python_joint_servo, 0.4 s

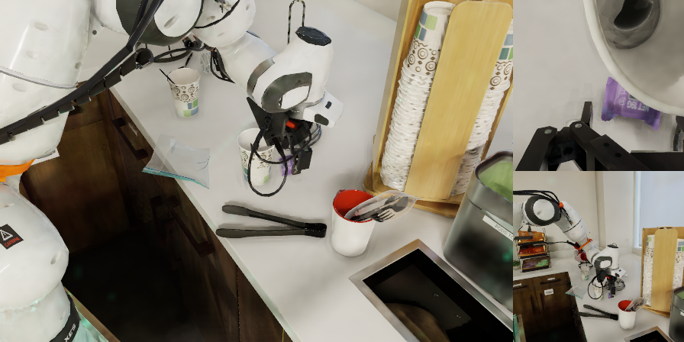R joints 1 35 0 -110 16 147 18, 639 26 29, 5 15 -99, 52 84 15, 80. Camera -74 -494 768, 56 50 -66, 66 -75 0
arm.servo_j([0.012, 0.604, -0.003, -1.915, 0.275, 2.573, 0.322])
arm.gripper.move(0.080)

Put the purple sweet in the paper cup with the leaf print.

arm.servo_j([-0.008, 0.642, 0.019, -1.885, 0.290, 2.580, 0.291])
